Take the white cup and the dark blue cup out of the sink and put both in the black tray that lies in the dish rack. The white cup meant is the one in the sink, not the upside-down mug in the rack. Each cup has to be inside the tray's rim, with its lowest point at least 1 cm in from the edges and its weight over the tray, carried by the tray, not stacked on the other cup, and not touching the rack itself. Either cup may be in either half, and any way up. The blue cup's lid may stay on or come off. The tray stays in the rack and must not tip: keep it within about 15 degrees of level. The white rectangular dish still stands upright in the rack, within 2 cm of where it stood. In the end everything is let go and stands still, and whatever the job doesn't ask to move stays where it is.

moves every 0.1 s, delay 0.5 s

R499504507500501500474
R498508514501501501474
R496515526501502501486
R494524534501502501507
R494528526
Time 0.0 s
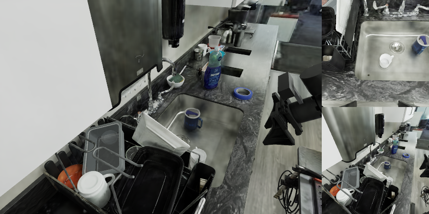C538 R578602345437570532547501588073

R493533526499500499500
R492531528500499500500
R491531535501500502500
R494527526
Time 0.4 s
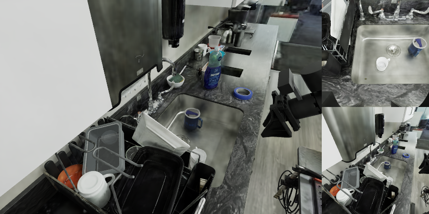C538 R578601350436567536550501587049

R493527526500500501500
R492527528
R491532535500500501500
R494529527
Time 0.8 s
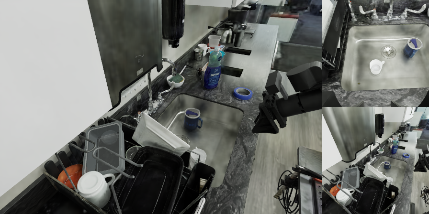C538 R577607358437567539552500585047

R493527526500500501500
R492526528501500502500
R492530535501501503500
R496528528
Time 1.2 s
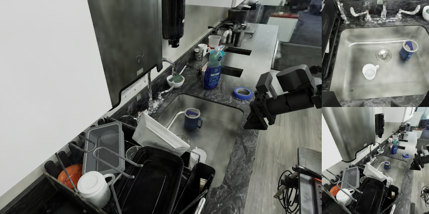C538 R575613370436565542555500583047

R494526528500500502500
R492524530501500502500
R491527536501500502500
R493522529
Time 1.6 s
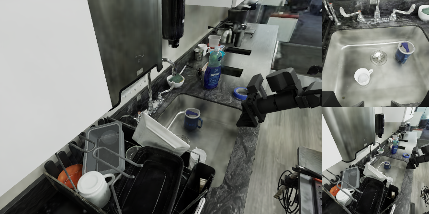C538 R573618378436563544557500582047

R493519530502500503500
R491518532503501504500
R489522539503501504500
R493521531502501502500
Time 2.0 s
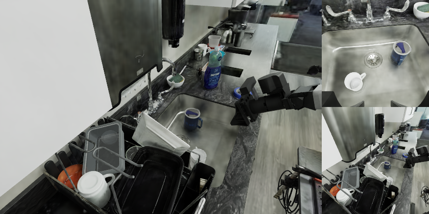C538 R573627389437562547560500580047

R494522530501501502500
R493522532501501503500
R491524539502501503500
R495523529
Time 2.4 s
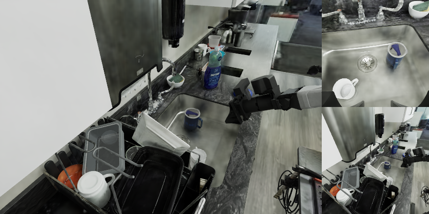C538 R571633399437560549562500578047

R495526527500501502500
R493528527501501502500
R490532534501501503500
R494529525
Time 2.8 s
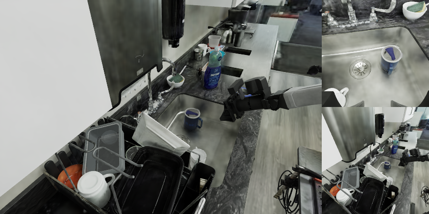C538 R569638410438558553564500576047

R494533523500502502500
R491535522500502502500
R487537525501502503500
R492533518499502502500
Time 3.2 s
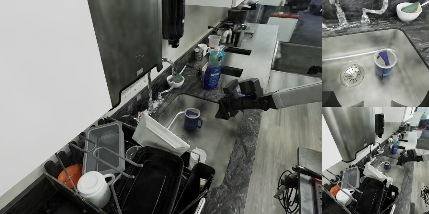C538 R568643418438556555566500575047

R495532512499503501500
R496528511499503501500
R495526512500503502500
R495527509499503501500
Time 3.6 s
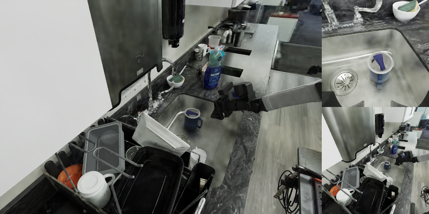C538 R565651428438553558568499574047

R497527506499503500500
R499524503498503500500
R500522503
R500522503
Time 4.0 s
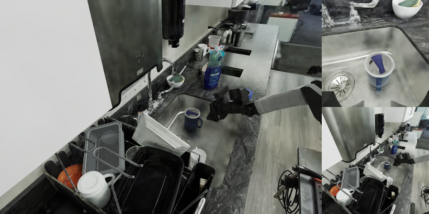C538 R562657432437551559568500573047

R498522503
R499525502
R500525501498502499500
R501524500
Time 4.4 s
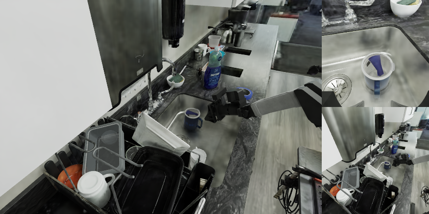C538 R561661435438550560570501572047

R502521499
R501518498
R501516498
R501517498
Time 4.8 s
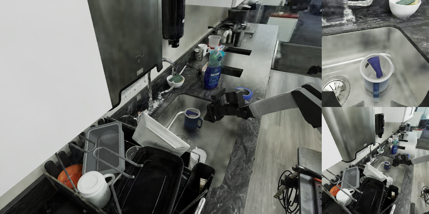C538 R560662436438549561570501571047

R501517498
R501516497
R501512497
R500505498
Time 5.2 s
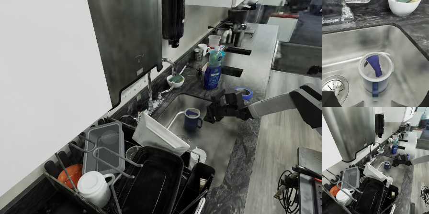C538 R560664437438549562571500571047

hold
hold
hold
R496503502
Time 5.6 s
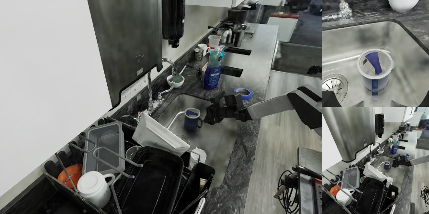C538 R560667437439550562571501570047

R493507505
R490513509500500500486
R490517508499500500486
R493517505498500499493
R495516502498500499508
R495513502
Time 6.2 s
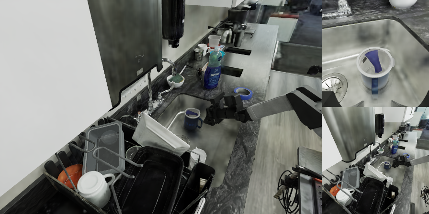C538 R560668437439550562572501570047

R495512502
R496511501497500498500
R498512500497499498500
R498513499496499497500
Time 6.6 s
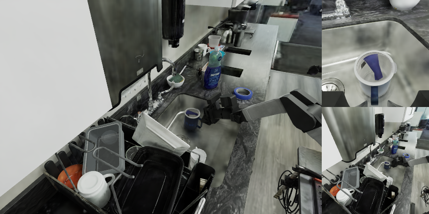C538 R557671441439548563572501570035

R498514499496500497500
R499514498496500497500
R501513496496500497500
R502512495496499497500
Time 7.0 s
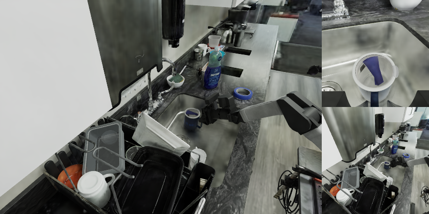C538 R554672443438547563572501570034

R502511495497500498500
R502510495497500498500
R502509495497500498500
R502509495497499498500
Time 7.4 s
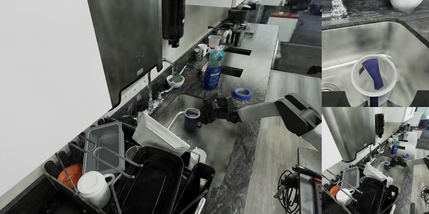C538 R553673444438547563572501570034

R502507496
R501505497
hold
hold
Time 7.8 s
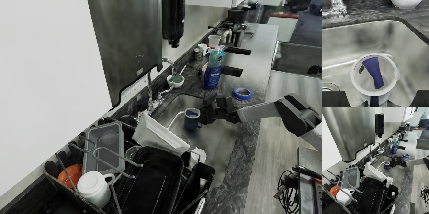C538 R553674444439548563572501570034

R500498501
R500498501
R500498501
R500498501
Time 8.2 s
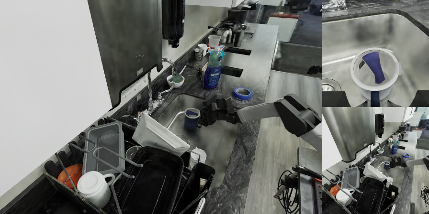C538 R554676443440551561572501570034

R500498501
R500498501
R500498501
R500498501
R500498501501500500466
R500498501501500500466
R500498501501500500480
R500498501501501500488
R500498501500501500488
R500498501500500500488
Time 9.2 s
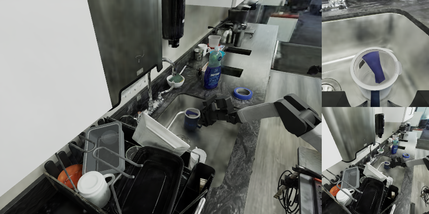C538 R554676443440551561572501570027

R499484501500498501490
R499469500500495501490
R499447500500492501490
R498426500500489501490
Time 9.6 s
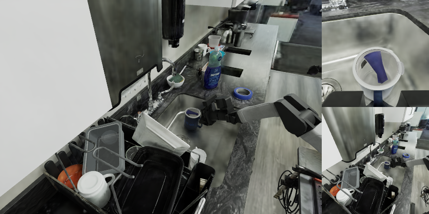C538 R554676443439551561572501570012

R496428501501490503490
R493409505505489506490
R491413511509491508490
R489417514511493509490
R487423518513495511490
R487429518512496511490
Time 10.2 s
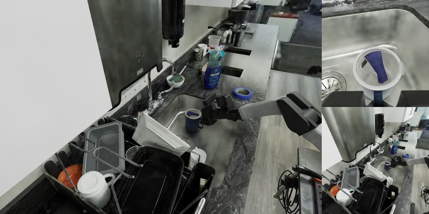C538 R555675440439556556568502573012

R487410514512493511490
R488411515512493511490
R488414516513495510490
R489426517513497510490
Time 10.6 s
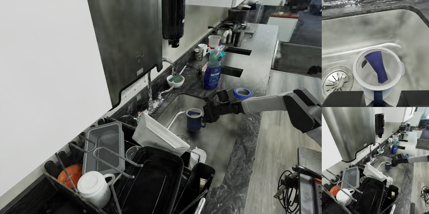C538 R556670437437562548564505577012

R490423500510493509490
R492417484508489507490
R493425484507490507490
R493419474507489507490
